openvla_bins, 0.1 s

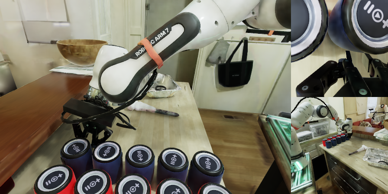R -197 173 529, -31 93 19, -95 -32 3, 22. Camera 440, 4 -89 -45

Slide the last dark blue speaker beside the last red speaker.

131 111 124 128 128 128 65
